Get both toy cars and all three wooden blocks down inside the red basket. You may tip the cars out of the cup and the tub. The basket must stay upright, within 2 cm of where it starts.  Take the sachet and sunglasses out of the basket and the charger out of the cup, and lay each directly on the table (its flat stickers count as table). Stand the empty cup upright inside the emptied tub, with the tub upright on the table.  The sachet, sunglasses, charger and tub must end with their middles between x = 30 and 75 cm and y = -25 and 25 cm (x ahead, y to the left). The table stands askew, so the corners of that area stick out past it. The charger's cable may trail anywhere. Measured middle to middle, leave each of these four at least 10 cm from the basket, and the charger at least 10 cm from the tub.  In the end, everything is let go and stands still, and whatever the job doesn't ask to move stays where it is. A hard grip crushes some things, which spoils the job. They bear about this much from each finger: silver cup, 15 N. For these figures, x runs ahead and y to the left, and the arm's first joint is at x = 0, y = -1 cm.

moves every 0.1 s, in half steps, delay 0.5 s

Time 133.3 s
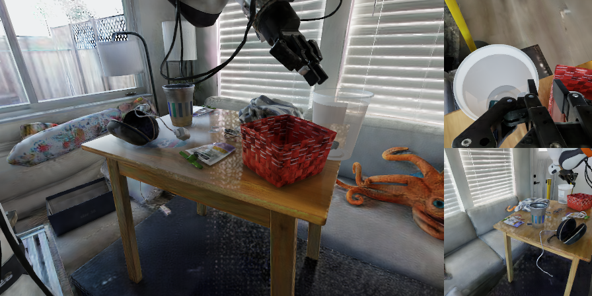C524 R545515365547571447423502436025e424442324

R502496498
R500496500
R498496500
R498496500
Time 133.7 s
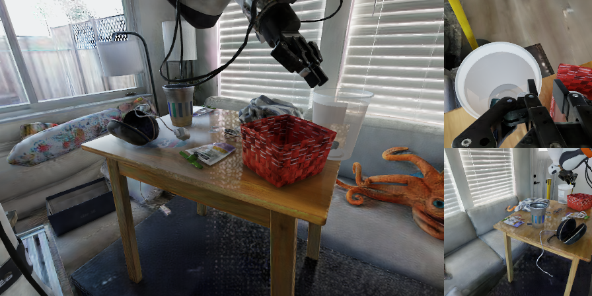C524 R545516365547571448425502434025e425442324

R496496500
R496496500
R496498500
hold
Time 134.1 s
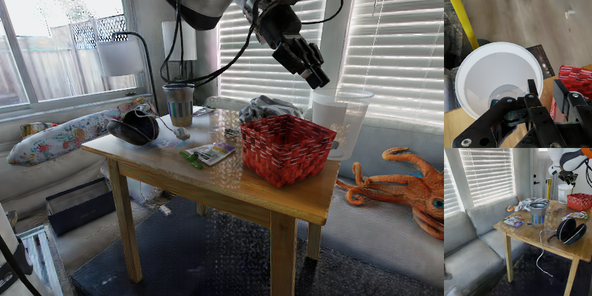C524 R546517365548571448426502433025e425442324

hold
hold
hold
hold
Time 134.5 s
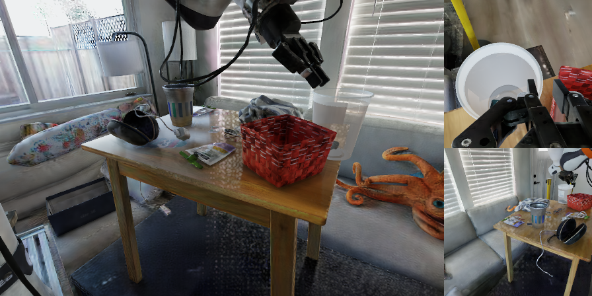C524 R546516365549570448426502433025e424442324

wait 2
R509512493
R515522483
R515522485
R521528486
R523528490
R525530490
R523524494
R520524496
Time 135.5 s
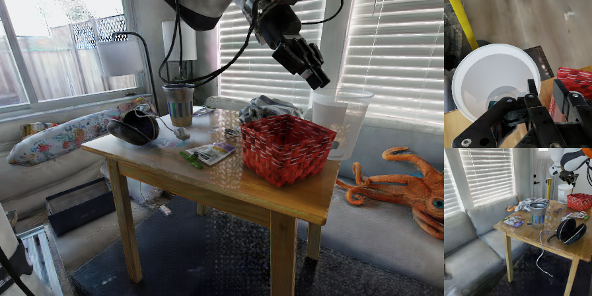C524 R546517363548570448426501433025e424442323

R520522498
R520522498
R522522496
R523524494
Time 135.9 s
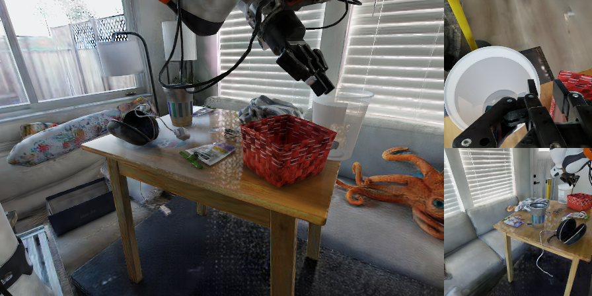C524 R547520361548570448426501433025e425442323

R520520496
R518516499
R516512503
R514510505502500498474
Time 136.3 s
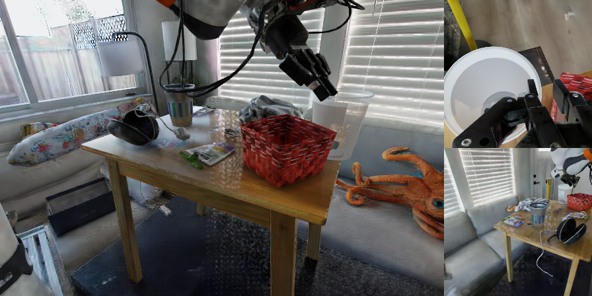C524 R548522359548570448426501433025e426442323

R514510505502500498474
R514510503502500498477
R512508503502502498488
R508508503500502500495
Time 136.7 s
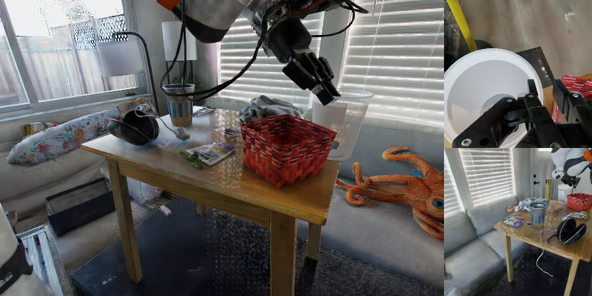C524 R550523358548570448426500433025e426442323

R506508504500502500495
R504506504500500500495
R504506504
R502506504
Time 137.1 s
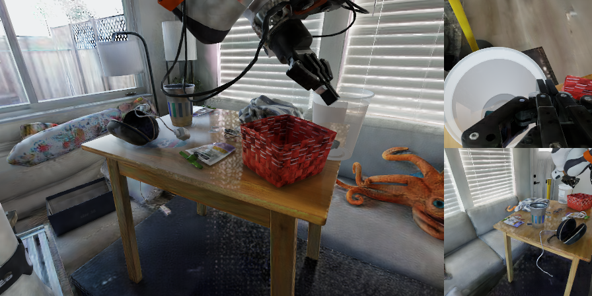C524 R550524358549570448426501432005e427442323

R502506504
R502506502
R500506502
R498506502
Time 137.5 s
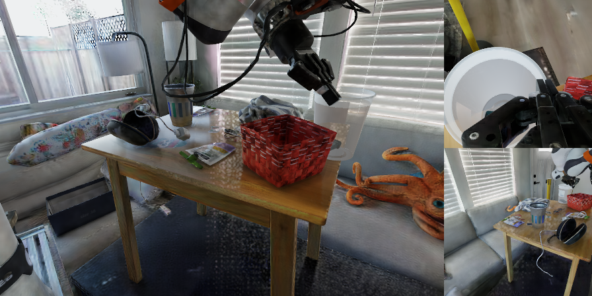C524 R551524358549570448426502433005e427442323

R498508500
R498508500
R498508500
R498508500
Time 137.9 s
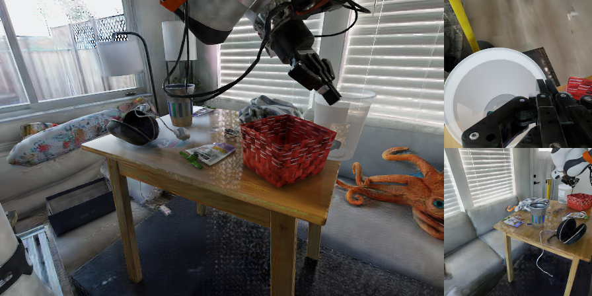C524 R551524359549570448426502433005e427443324

R498508500
R498508500
R498508500
R498508500
R498508500
R498508500
R498508500
R496468500
R496428500
R492380499502500502495
R482342497502500506495
R446356496509500515495
R412386493516500521495
R390418492522498526495
R377448489524498528495
R371466488526496528495
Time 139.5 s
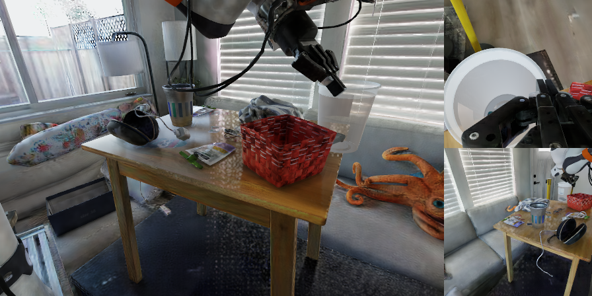C524 R553517360550570448426503433005e427442323

R365480486526494530495
R391484484518494523495
R389484484518494521495
R383486485522494524495
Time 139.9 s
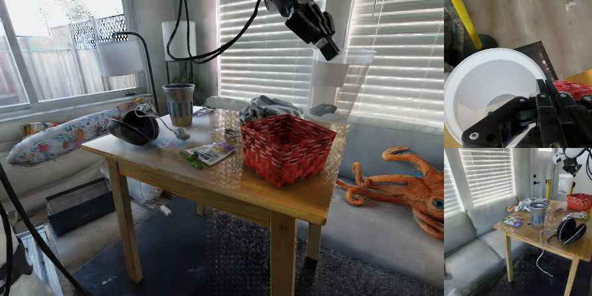C524 R546503361544577454425504434005e421440320

R371486486526494528495
R391484486520492522495
R387484483522492524495
R381484487526492526495
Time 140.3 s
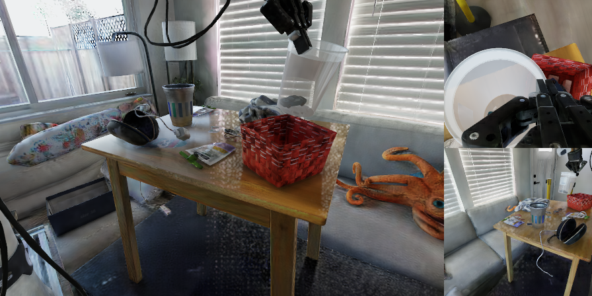C524 R534501361535586463424503435005e414439313

R383486487526492526495
R393490486532492529495
R403496483538490533495
R425504480541490537495
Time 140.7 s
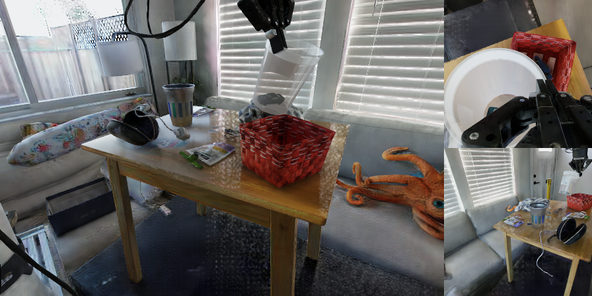C524 R522501361526592472423502436005e408438308

R445510480545490540495
R463514481545490540495
R473516486545490538495e507502488
R479516490545490538495e516500499
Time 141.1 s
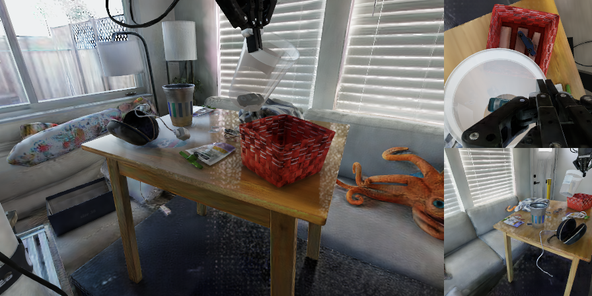C524 R511501361515598484423501437005e404438302

R482516495547490538495
R488516495547490538495
R492512493547490538495
R496510494547490538495
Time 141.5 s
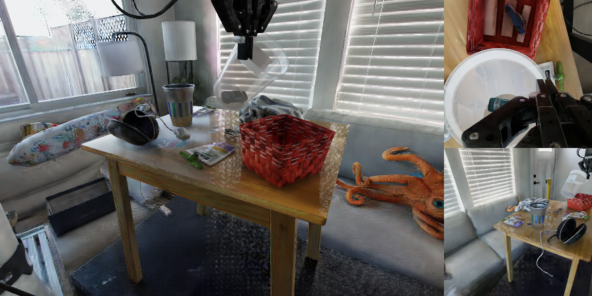C524 R507504357497600505422500437005e404439297

R500508496547490536495
R504506496549490536495
R506506496550490534495
R508504497552490534495
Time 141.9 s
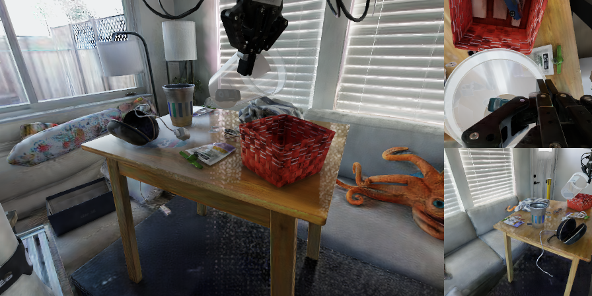C524 R506510355478594526422499438005e409439298

R510500497550490530495
R508490501541490521495
R510484503539490519495
R506476504537490517495
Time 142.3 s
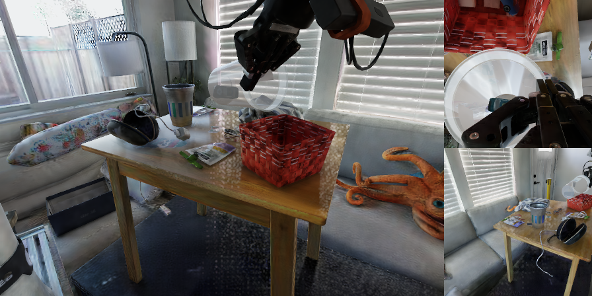C524 R507516352462581544421496438005e418439303

R506472502539490519495
R506472498541492519495
R508474497543492519495
R508474495543494517495
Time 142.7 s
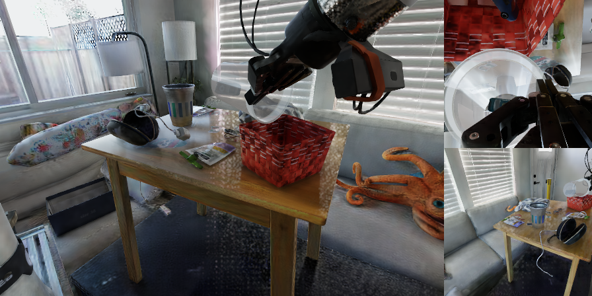C524 R509521350450565557422494438005e430442311

R506472498533494511495
R504468502526494504495
R499460508522492498495
R497452510520492496495
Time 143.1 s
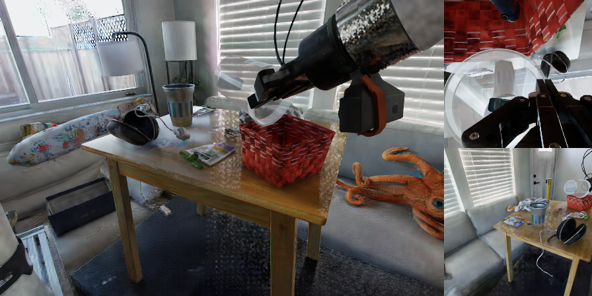C524 R510522349443551564423493437005e440447316

R495450510519494493495
R493454508519496493495
R494464506516496495495
R494474504512498497495
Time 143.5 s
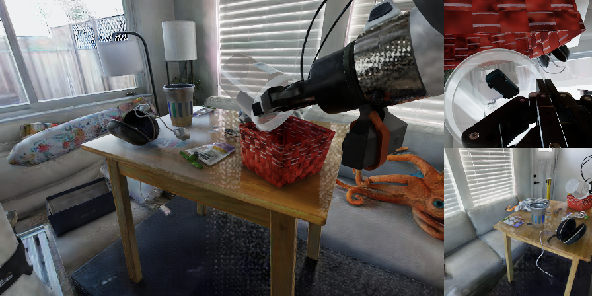C524 R511524348439541568423491437005e449451318

R494484504506500498495
R494492504
R496498504
R496502504
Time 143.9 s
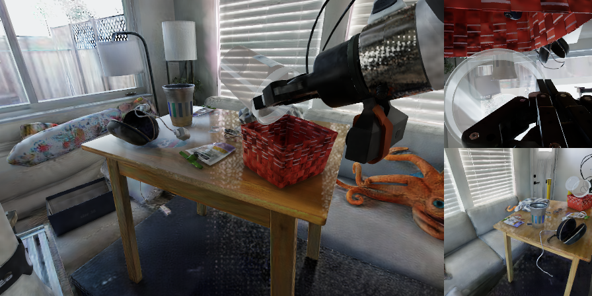C524 R512521349438538569424495435005e449452319

R496504502
R496506500
R498506500
R498504500
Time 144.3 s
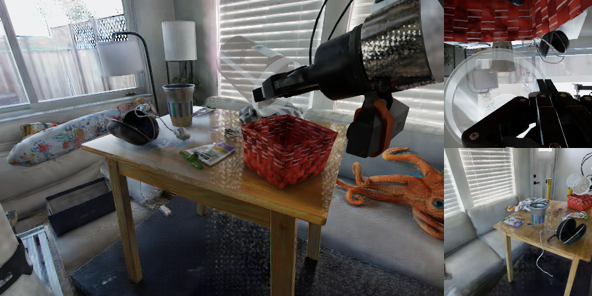C524 R511518349438536570425499434005e449451318

hold
hold
hold
hold
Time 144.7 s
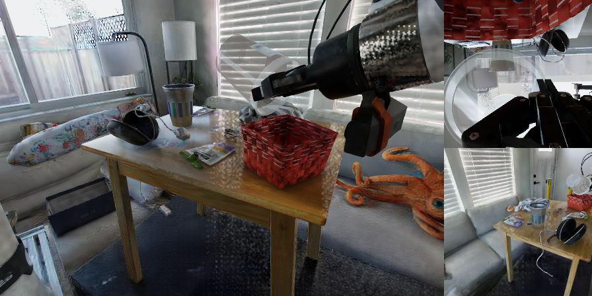C524 R511518349438536570425499434005e449451317

hold
hold
hold
hold
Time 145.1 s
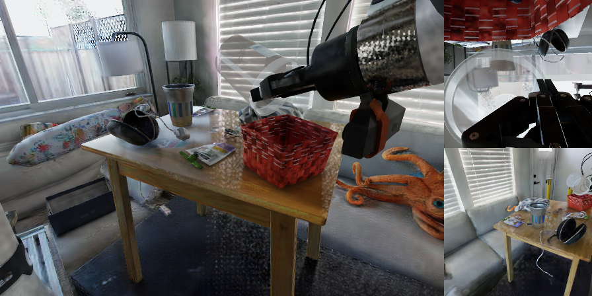C524 R511518349438535570425499434005e448451317

hold
hold
hold
hold
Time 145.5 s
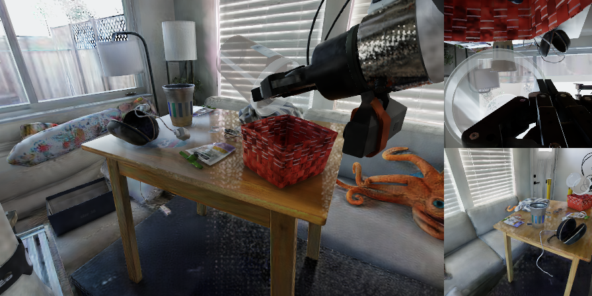C524 R511518349439536570424499435005e447450317

R494496506489498489495
R485488515478498478495
R478478524468500469495
R470466530465500465495
R464460531465502465495
R460462527467502465495
R460470529467502465495
R460476529467502465495
R459482533467502465495
